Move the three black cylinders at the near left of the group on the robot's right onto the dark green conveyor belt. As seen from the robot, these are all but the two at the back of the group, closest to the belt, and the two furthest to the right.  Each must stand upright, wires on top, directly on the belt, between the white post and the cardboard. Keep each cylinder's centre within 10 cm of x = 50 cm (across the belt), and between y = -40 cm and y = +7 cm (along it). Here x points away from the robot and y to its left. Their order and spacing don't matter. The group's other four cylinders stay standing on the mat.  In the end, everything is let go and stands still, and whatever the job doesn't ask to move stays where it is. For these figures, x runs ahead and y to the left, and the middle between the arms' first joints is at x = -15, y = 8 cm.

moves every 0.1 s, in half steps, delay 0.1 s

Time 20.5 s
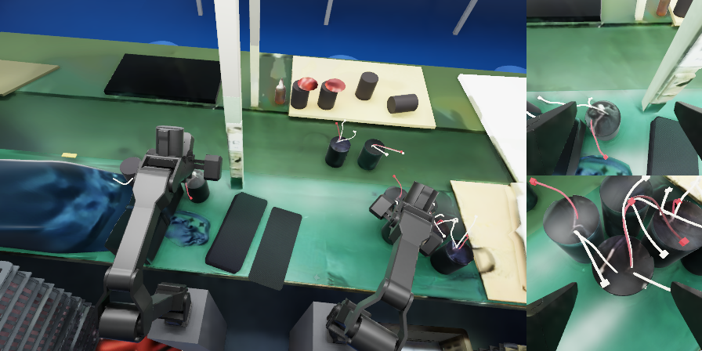C557 R601709342540583539568502427085 L448673375512569571599496487086

R519562516
R523544521
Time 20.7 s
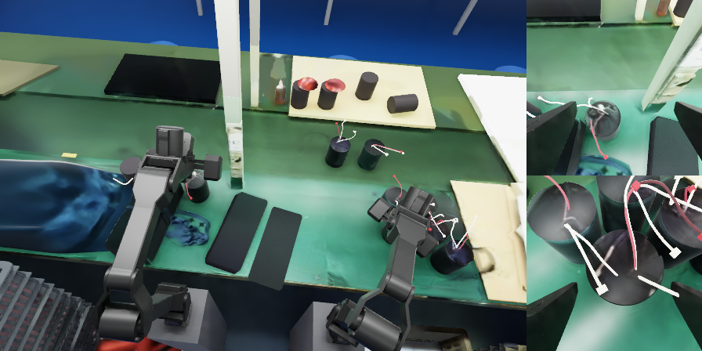C557 R603716343540583539568502427085 L448673375512569571599496487086

R524524523
R524516520
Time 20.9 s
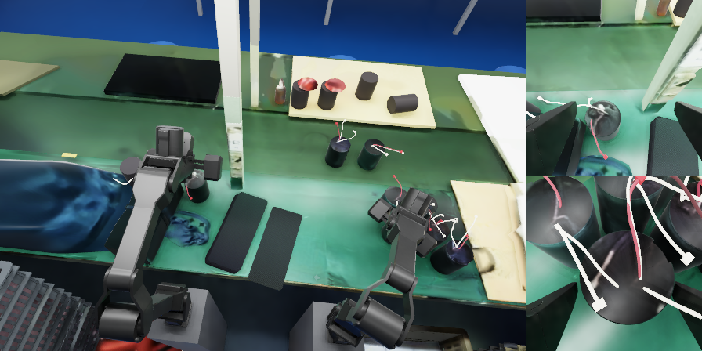C557 R604718345540583539568502427085 L448673375512569571599496487086

R515508512500500500460
R507502503502500499460
